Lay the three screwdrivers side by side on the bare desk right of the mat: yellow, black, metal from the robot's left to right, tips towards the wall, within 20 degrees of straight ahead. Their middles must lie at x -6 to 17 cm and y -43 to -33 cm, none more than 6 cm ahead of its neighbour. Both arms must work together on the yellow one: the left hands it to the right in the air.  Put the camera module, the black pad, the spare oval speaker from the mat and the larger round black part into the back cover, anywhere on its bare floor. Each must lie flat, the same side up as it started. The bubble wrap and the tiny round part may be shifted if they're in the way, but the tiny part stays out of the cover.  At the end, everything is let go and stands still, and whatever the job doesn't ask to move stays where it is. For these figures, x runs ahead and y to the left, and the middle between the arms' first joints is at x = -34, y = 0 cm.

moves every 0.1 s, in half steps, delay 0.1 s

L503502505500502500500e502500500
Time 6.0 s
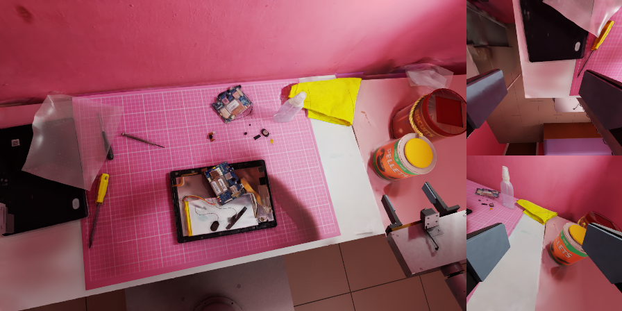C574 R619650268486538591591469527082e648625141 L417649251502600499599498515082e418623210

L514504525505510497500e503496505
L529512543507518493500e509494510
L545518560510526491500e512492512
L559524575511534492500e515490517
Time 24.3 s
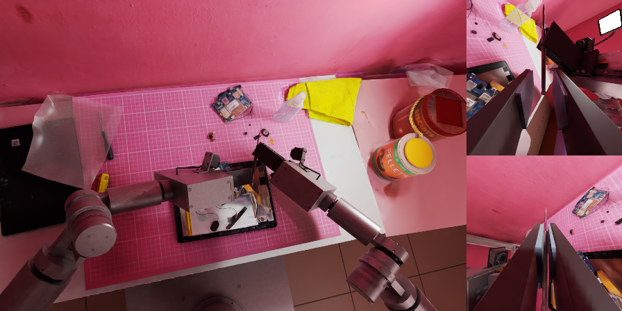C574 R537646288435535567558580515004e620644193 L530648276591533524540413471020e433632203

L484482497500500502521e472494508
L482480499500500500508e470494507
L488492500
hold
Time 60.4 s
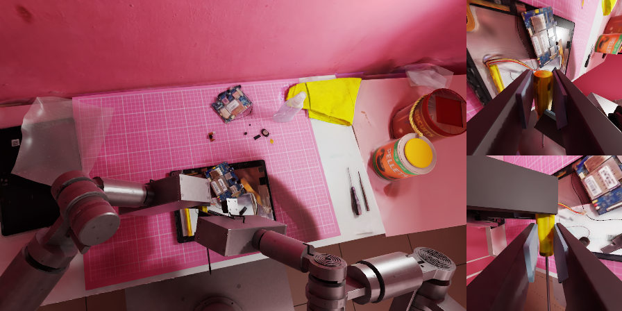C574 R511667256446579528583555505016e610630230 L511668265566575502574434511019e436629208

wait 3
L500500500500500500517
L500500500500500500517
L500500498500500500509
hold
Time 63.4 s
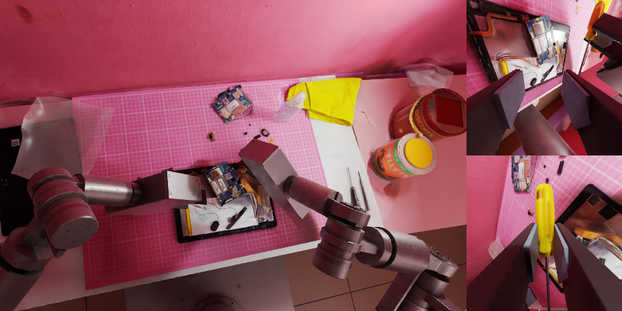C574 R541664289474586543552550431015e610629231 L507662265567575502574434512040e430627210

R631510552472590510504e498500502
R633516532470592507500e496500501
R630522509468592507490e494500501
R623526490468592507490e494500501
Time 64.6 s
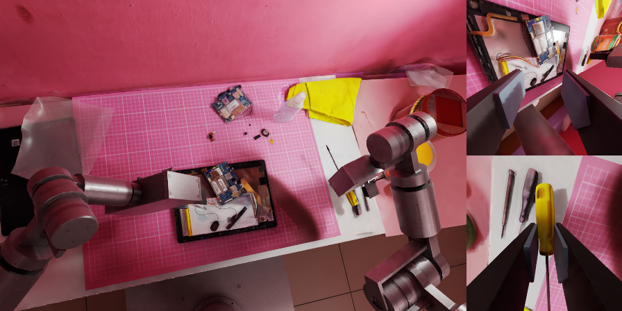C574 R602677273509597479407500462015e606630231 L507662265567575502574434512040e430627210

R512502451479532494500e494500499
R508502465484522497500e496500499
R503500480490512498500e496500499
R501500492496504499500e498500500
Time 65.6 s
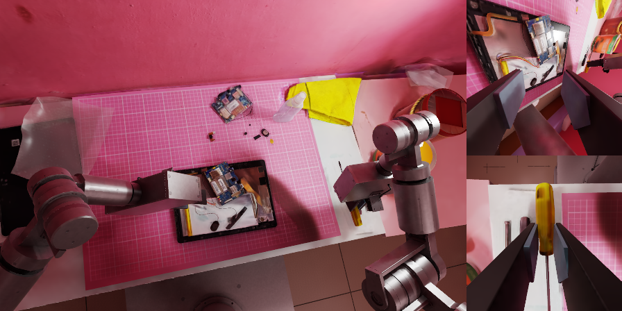C574 R604678263506593463401500484015e605630231 L507662265567575502574434512040e430627210

R502518498
R503518496
R503524496
R501518496e523506498
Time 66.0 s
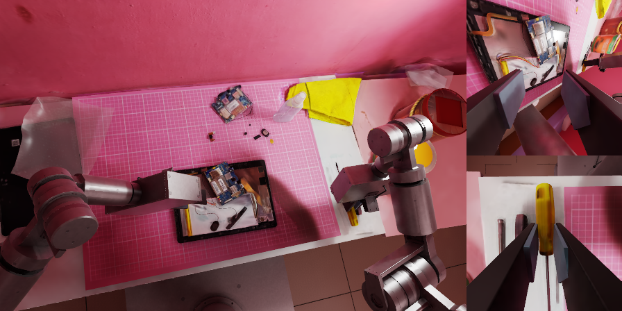C574 R604683263506593463401500484015e606631229 L507662265567575502574434512040e430627210

R500514498e526506500
R506516501
R502512500
R500508498
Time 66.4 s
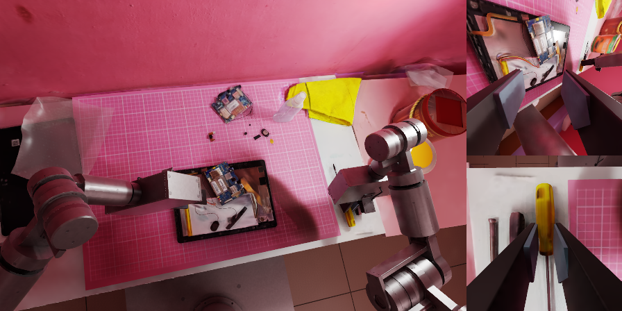C574 R604685262505593463401499484015e609632229 L507662265567575502574434512040e430627210

R500504500500500500514
R500502500500500500508
hold
hold
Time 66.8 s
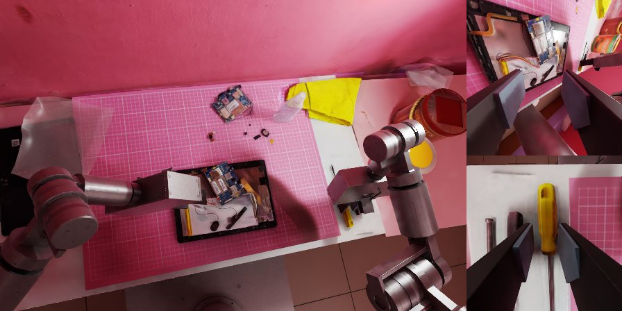C574 R604686262505593463401499484025e609632229 L507662265567575502574434512040e430627210

hold
hold
hold
R500492500
R500484502
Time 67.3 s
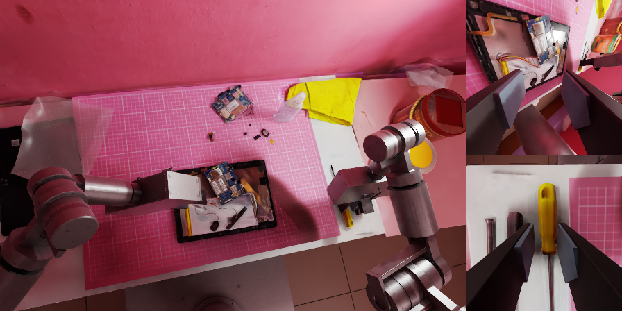C574 R605686262506593463401499484024e609632229 L507662265567575502574434512040e430627210

R498482502e515498509
R498480502e517498509
R504480503
R500482502
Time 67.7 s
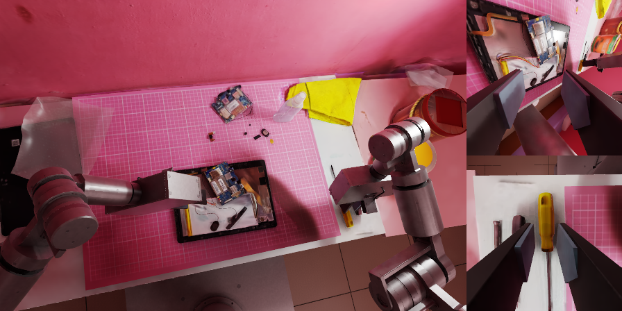C574 R604682262505592462401499484024e611632230 L507662265567575502574434512040e430627210

R500478502502500498518
R500474502502500498518
R500472502500500500507e512494512
R500474502e514494512
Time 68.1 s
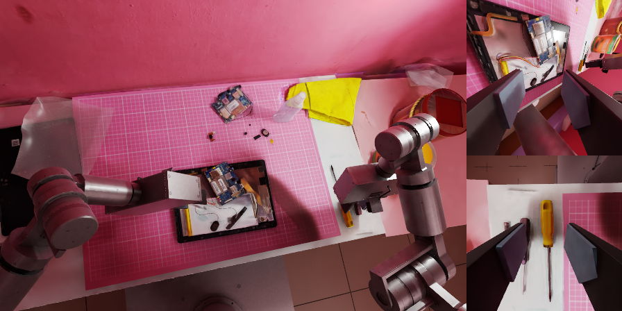C574 R604677262506593463401500484042e611631231 L507662265567575502574434512040e430627210

R504486503
hold
hold
hold
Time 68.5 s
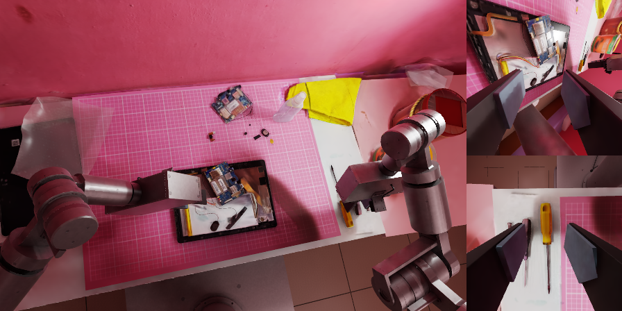C574 R604675263506593463401500484042e612630232 L507662265567575502574434512040e430627210

L502502502502502498500e500500500
L510506512508504499500e502498502
L518512523516508499500e507496507
L527516535523512498500e511492510
L531520544528514501500e514488514
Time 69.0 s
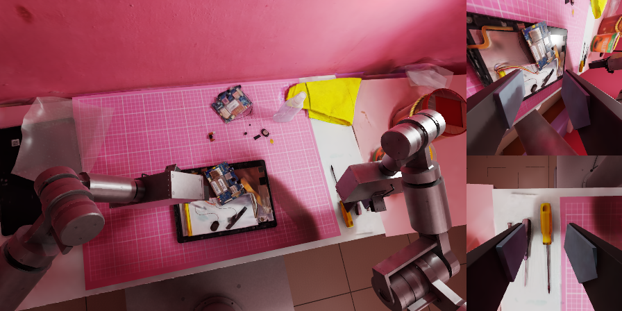C574 R604675263506593463401500484042e612630232 L510665270568573506573432500040e431626211

L532524552534518502500e515486519
L533528558538520502500e517484519
L530528562543520507500e517482519
L526530563547522510500e517482519
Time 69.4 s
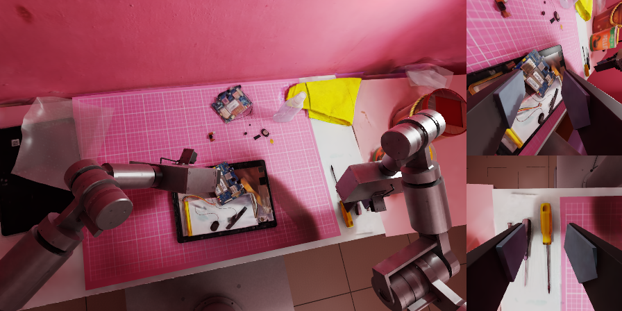C574 R604675263506593463401500484042e612630232 L516670280568571517573437474040e434623214

L518530564549522512500e519482519
L512526565550522514500e519482517
L508524562550522516500e519482517
L502518559546520518500e519482517
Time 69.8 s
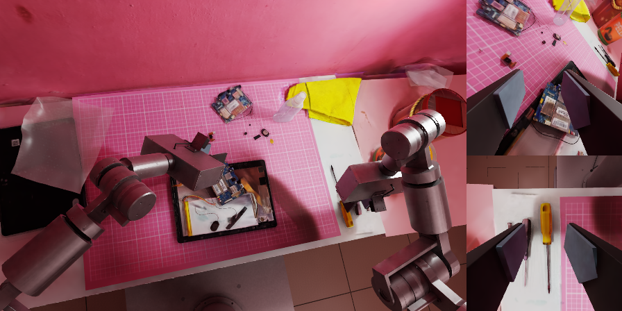C574 R604675263506593463401500484042e612630232 L520677296565568534570464438040e438619219

L497514552543518519500e518482515
L494508546539516519500e514486512
L494508536532514515500e513488510
L495504528522510512500e511490508
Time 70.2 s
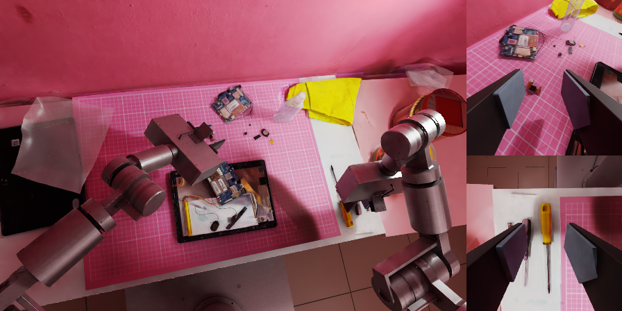C574 R604675263506593463401500484042e612630232 L518679307561564546564494423040e441616221

L497502516513506508500e507494505
L499498506e502498502
hold
hold
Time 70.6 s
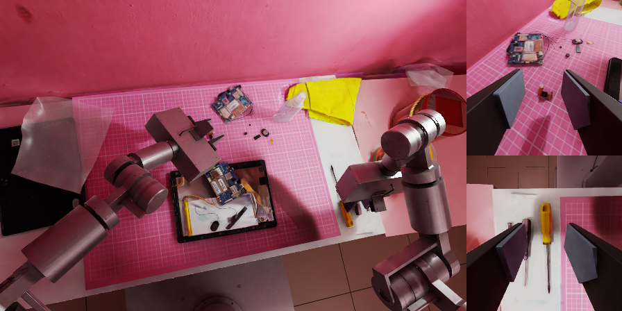C574 R604675263506593463401500484042e612630232 L518679309561564548562500421040e442615222

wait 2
L500504500500500500505
L502506500500500498505
L500506500
L500504500
L500504500e513508492
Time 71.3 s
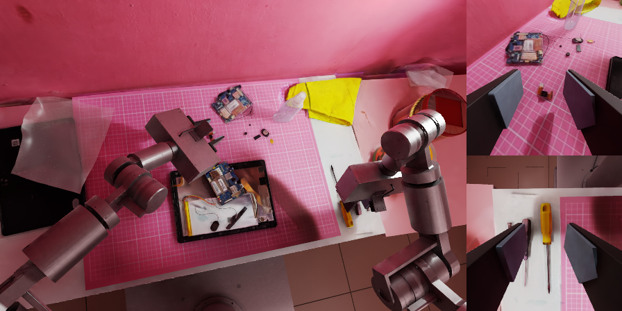C574 R604675263506593463401500484042e612630232 L518680308561563548562500421045e443615222

L502504500e513508492
L504504499
L500504500
L500506500
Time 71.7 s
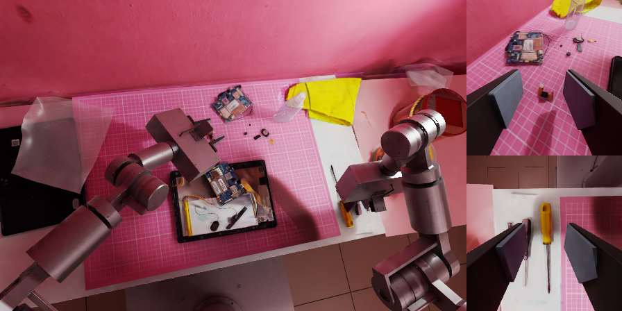C574 R604675263506593463401500484042e612630232 L518681309561563548562500421045e444616221

L500506500
L502504500
L500504502
hold
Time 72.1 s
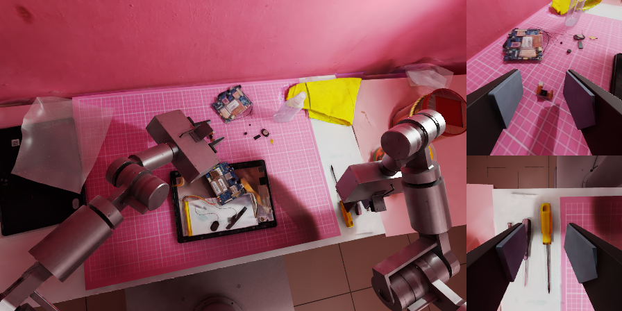C574 R604675263506593463401500484042e612630232 L518682309561563548562500421045e445616221

hold
hold
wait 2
L502504500
L502510500
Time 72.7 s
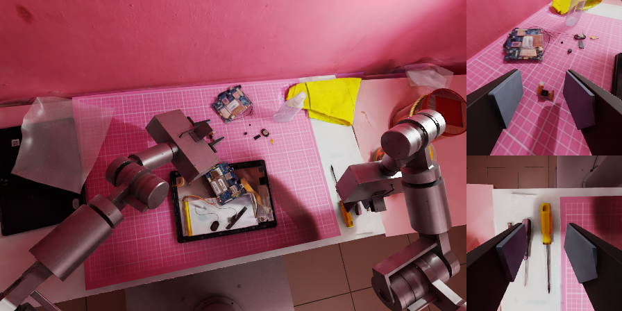C574 R604675263506593463401500484042e612630232 L518683309561563548562500421045e446615221

L502510500
L500504500
L500504500
L500504500
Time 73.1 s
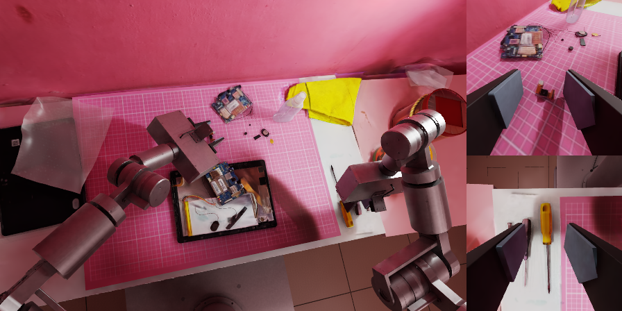C574 R604675263506593463401500484042e612630232 L519684309561563548562500421045e447615222

L500502498500500500462
L500500500500500500462
L500500500500500500477
L500500500500500500495
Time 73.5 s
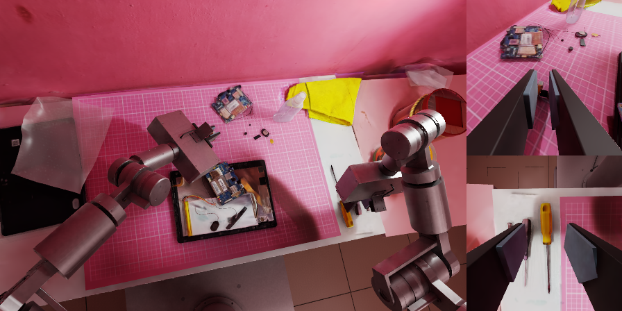C574 R604675263506593463401500484042e612630232 L519684309561563548562500421009e447614222

hold
hold
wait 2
L496500497
L494500497498500502500
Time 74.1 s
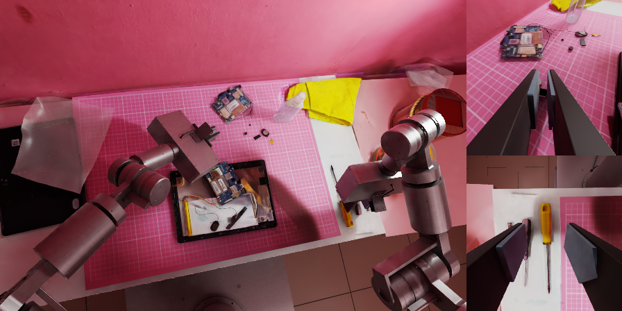C574 R604675263506593463401500484042e612630232 L519683309562562548562500421008e446615222

L492490497
L494476499
L494480499
L494482499
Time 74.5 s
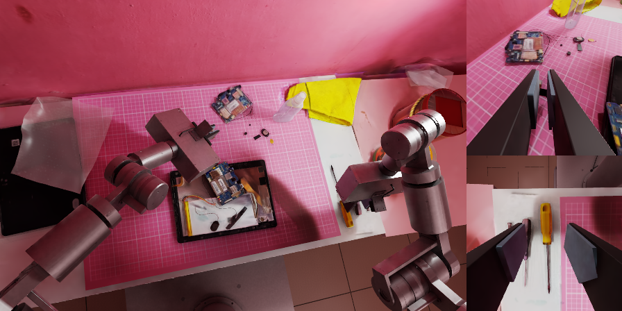C574 R604675263506593463401500484042e612630232 L518680309561563548562500421008e443616221

L494476499
L494480499
L494480499
L494476499
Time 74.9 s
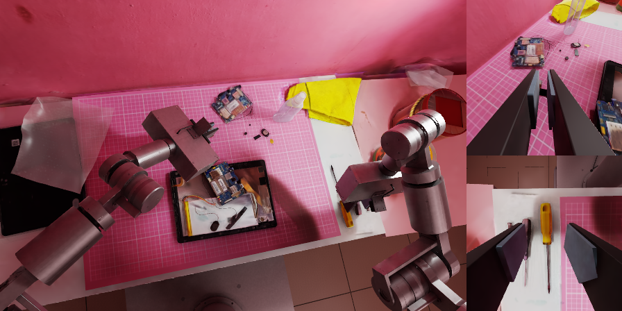C574 R604675263506593463401500484042e612630232 L517675308561563547562499421008e440617220

L494480499e493510493
L494480499e495510493
L494476499
L496480499
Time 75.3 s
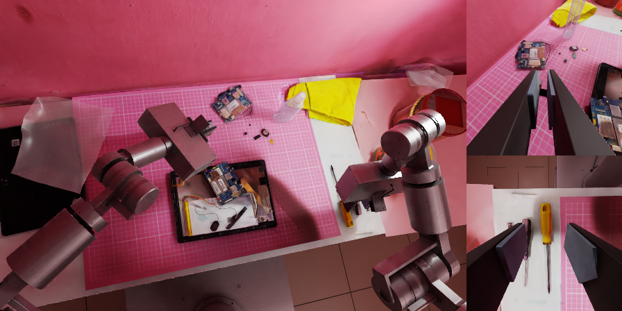C574 R604675263506593463401500484042e612630232 L516671308561564547562500421008e439618220

L498492500
hold
hold
hold
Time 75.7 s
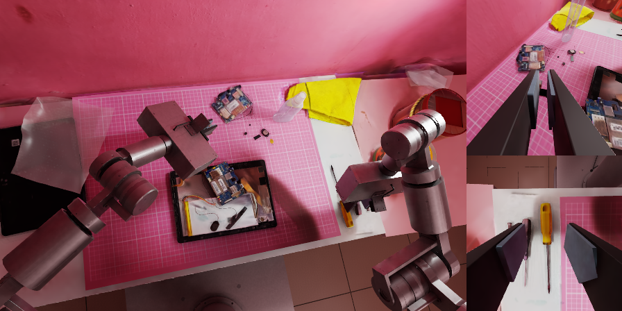C574 R604675263506593463401500484042e612630232 L515670308561563547562500421008e436619218

L488504496498498498500e491508492
L456518487493494495500e471522479
L411532473487490492500e444536460
L373536459486488490500e418546442
L345532446486488488500e403546423
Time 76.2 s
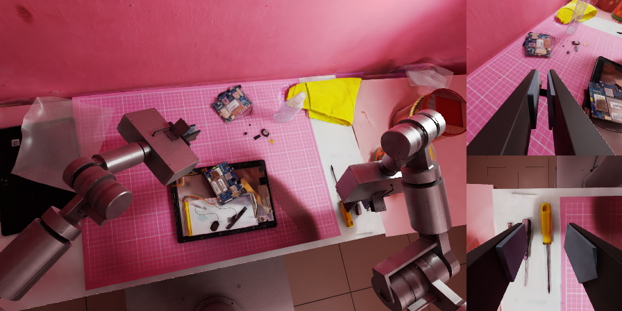C574 R604675263506593463401500484042e612630232 L499674303562563546566490426008e426625211

L328522435489488490500e396540408
L324502426495490495500e395528400
L331486419e399514398
L351472419504500503500e410500404
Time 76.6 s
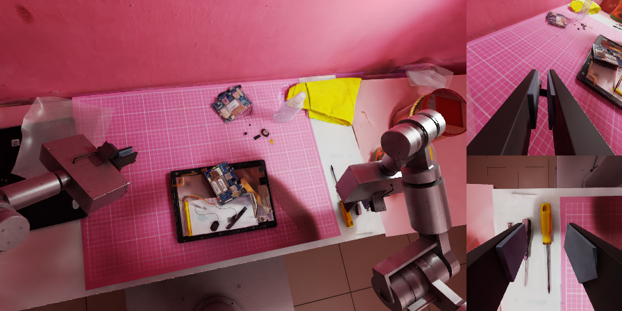C574 R604675263506593463401500484042e612630232 L463675287563562547569482430008e406631192

L381464426507504505500e425492417
L415468439507506507500e444488436
L451480464503504505500e468490462
L482494485e488496486
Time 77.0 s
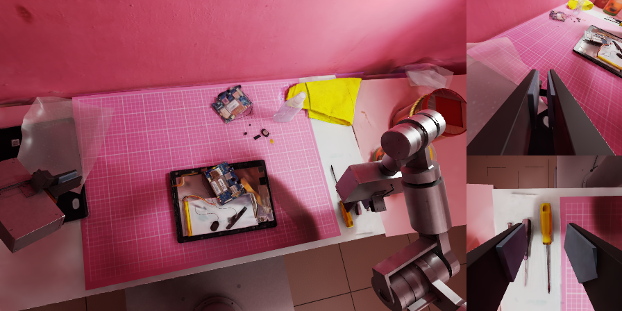C574 R604675263506593463401500484042e612630232 L444668275562562547568488427008e394630179

L494500497
L500500500
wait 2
L493504495502500502500e497500491
L473518479503504505500e490500476
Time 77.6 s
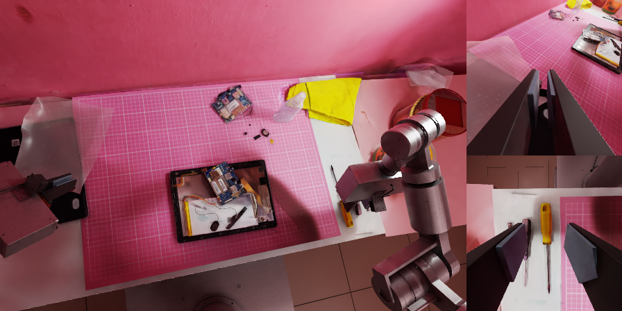C574 R604675263506593463401500484042e612630232 L444669274562563547567488427008e392629176

L452534460505508505500e481496458
L437540449507508507500e473492445
L433536448509506510500e473488443
L443528454509506508500e478488452
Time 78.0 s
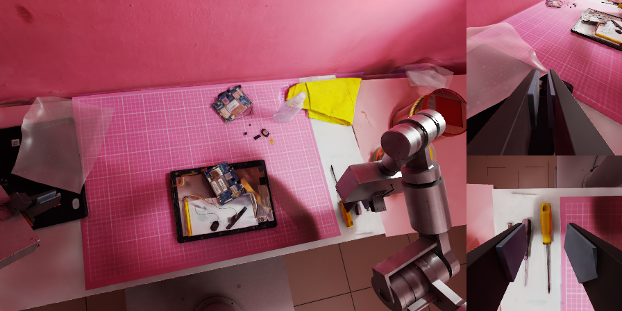C574 R604675263506593463401500484042e612630232 L432675265562563547563497422008e388628169

L462518469505504505500e485492469
L484508489e494496489
hold
hold
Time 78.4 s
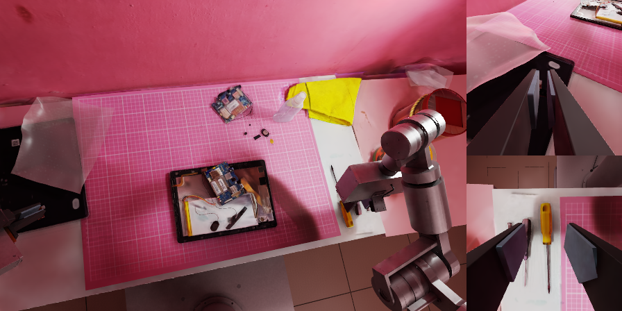C574 R604675263506593463401500484042e612630232 L427678261561563548562500421008e386627163

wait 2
L500512500
L500524502
L500518502
L502512500
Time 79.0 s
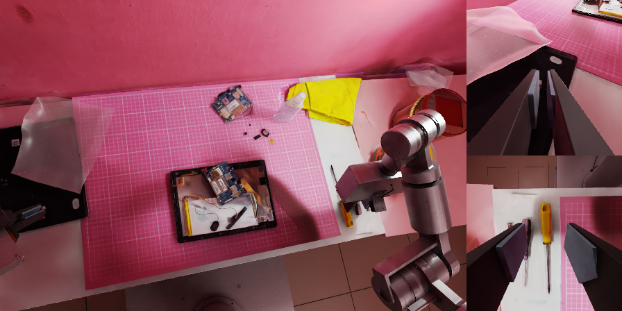C574 R604675263506593463401500484042e612630232 L426681261561564547562500421008e386627164

L500514500
L500514500
L502508500
L502504500500500498508
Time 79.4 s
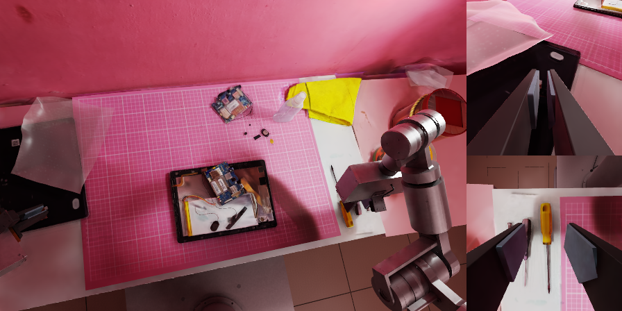C574 R604675263506593463401500484042e612630232 L427683261561564548562500421008e387628164

L500502500500500498508
hold
hold
hold
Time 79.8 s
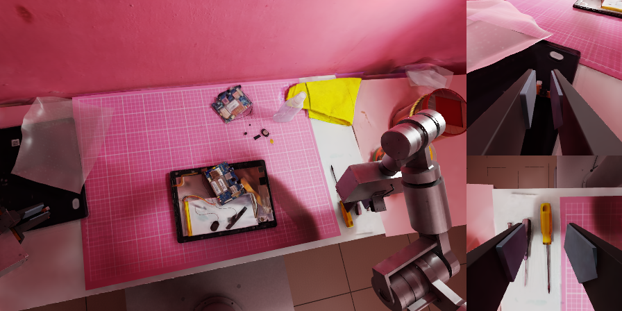C574 R604675263506593463401500484042e612630232 L427684261561563548562499421015e387628164

hold
L498492498
L494484497500500502500
L496478499500500502524
L498474500500500500524
L500480500500500500511
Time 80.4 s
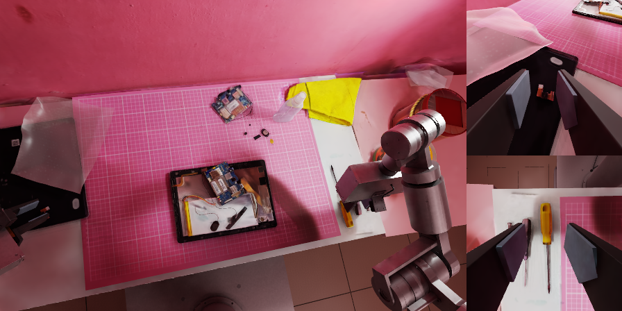C574 R604675263506593463401500484042e612630232 L426679261561563548562500422039e386627164

L500480500
L500474500
L500478500
L500480500
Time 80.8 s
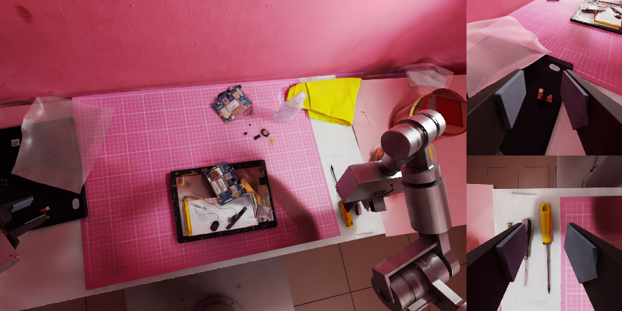C574 R604675263506593463401500484042e612630232 L427675261561563548562500422039e384626163

L500476500
L498478500
L498478500
L500474500
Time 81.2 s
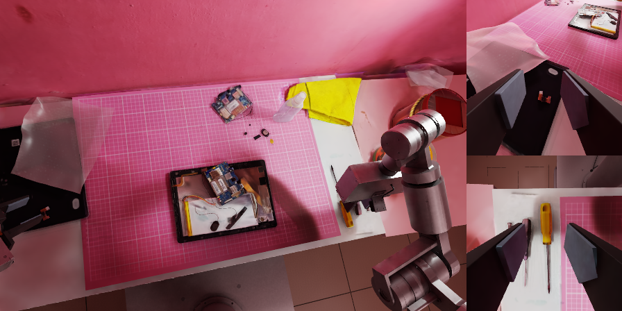C574 R604675263506593463401500484042e612630232 L427670261561563548562499422039e383624163

L500480502
L500492502
hold
hold
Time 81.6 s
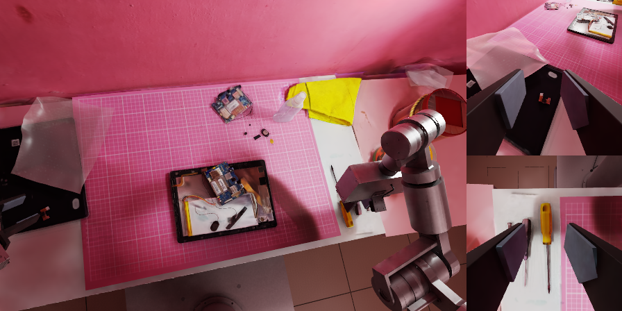C574 R604675263506593463401500484042e612630232 L427667261561563548562500422039e382623163

hold
Re500500500
R497502506502494502500e500500500
R493504515506486503500e500498502
R492504523510480504500e500498502
R490506527510474504500e498498502
R487508532512468504500e497496504
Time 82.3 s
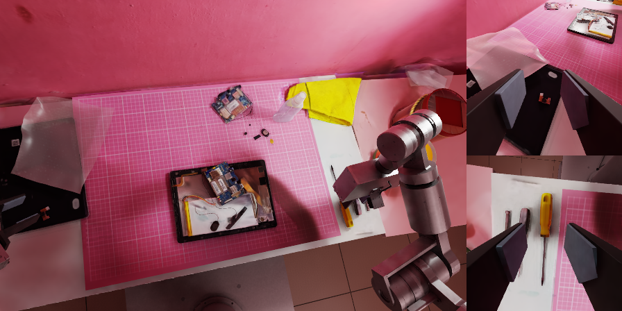C574 R602676267508595469405498470042e612630233 L427667261561563548562500422039e382623163

R484510538513462504500e497496504
R481510543514456502500e497494506
R476508547516452503500e497494506
R473508550516448503500e497494506
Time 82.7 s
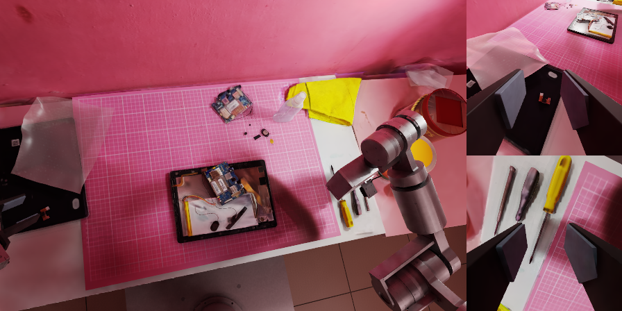C574 R598678276513598484420501440042e611629234 L427667261561563548562500422039e382623163

R469508554516442501500e495494505
R467506555516438499500e495492505
R463504555517436497500e495492505
R459502554517434493500e495492505
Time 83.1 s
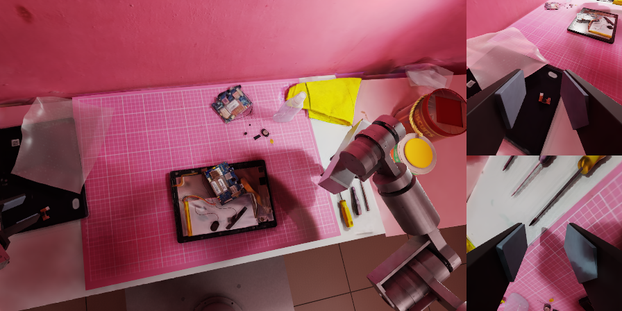C574 R591679288516599503455510411042e610627235 L427667261561563548562500422039e382623163

R453502553516430490500e493492505
R451502553516428488500e493492505
R449500550516426486500e495494505
R444498545515426484500e493492505
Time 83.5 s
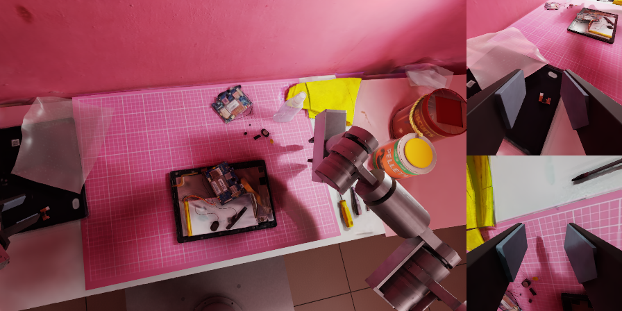C574 R579679300516595525510524403042e609626236 L427667261561563548562500422039e382623163

R441498541515428482500e491492505
R441498537515430480500e491494505
R440498533513430480500e491494503
R439500526514432478500e491494503
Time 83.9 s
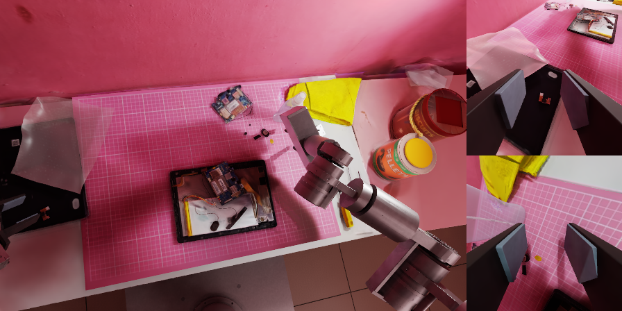C574 R567679308510590543562528427042e607624237 L427667261561563548562500422039e382623163

R440500520514434476500e493494503
R441500517514438476500e493494503
R443500513514442478500e493496503
R448502510512446478500e494496501
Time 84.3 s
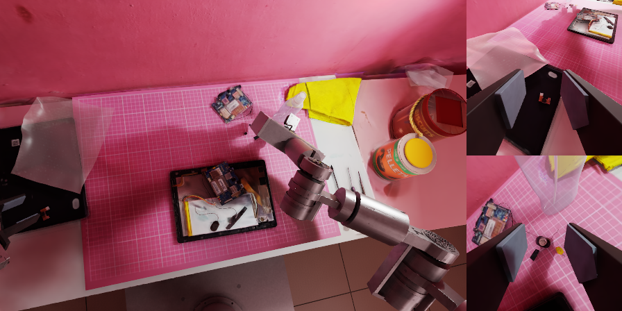C574 R555679312503584554590522462042e606623238 L427667261561563548562500422039e382623163

R453502504511452480500e494496501
R457502503511456482500e496498501
R462504500509462483500e496498501
R468504499509468485500e496498501
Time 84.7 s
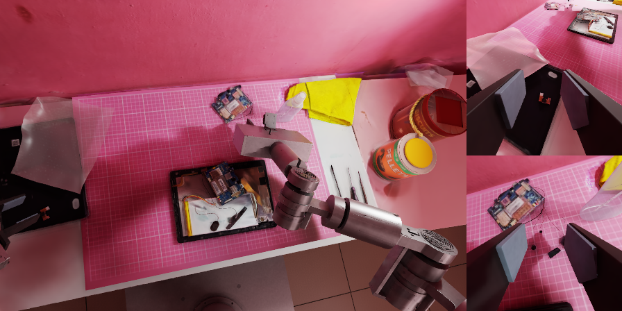C574 R544679313494579561600509498042e604623238 L427667261561563548562500422039e382623163

R476502498508474489500e496498499
R484502499506482491500e498500500
R492502499503490494500e496498501
R496500499e498498500
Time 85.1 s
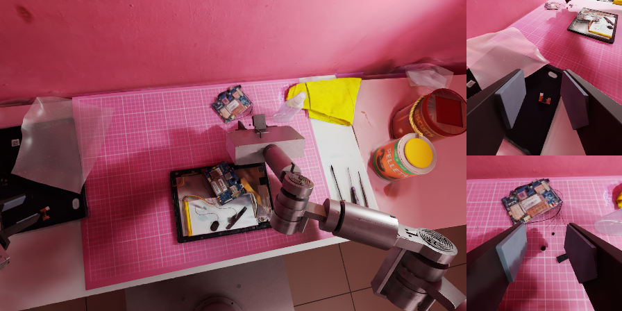C574 R540680313490577563599500516042e604622238 L427667261561563548562500422039e382623163

hold
hold
hold
hold
R500504500500500500484
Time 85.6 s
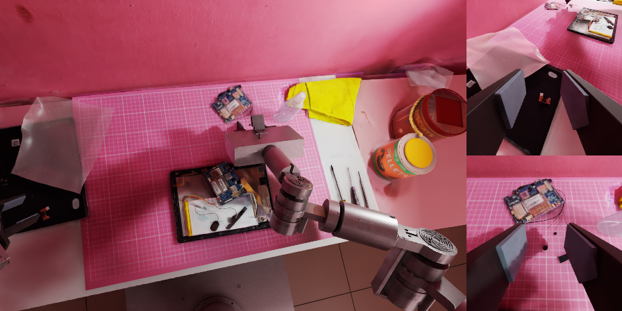C574 R539679313489577563599500516042e604622238 L427667261561563548562500422039e382623163

R498506500500500500484
R500506500500502500493
R498506498
R498506498
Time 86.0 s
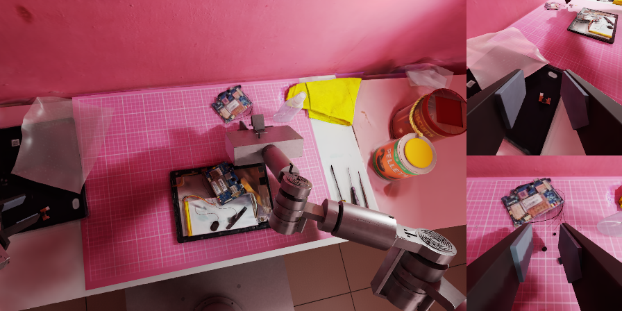C574 R540680313490576564599500516028e604622238 L427667261561563548562500422039e382623163

R500506500e504492511
R500506500e506490513
R502504502
R500504500
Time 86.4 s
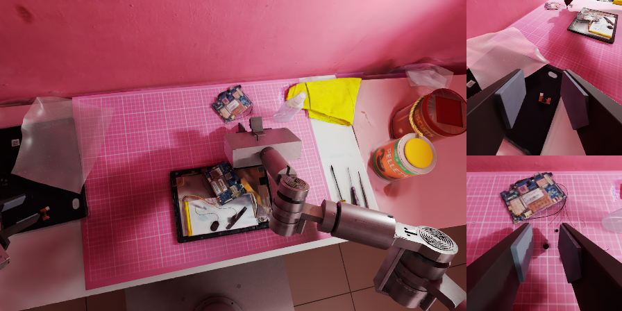C574 R539682312490577564599500516028e604621239 L427667261561563548562500422039e382623163

R500504500
R500506500
R500506500
R500504498
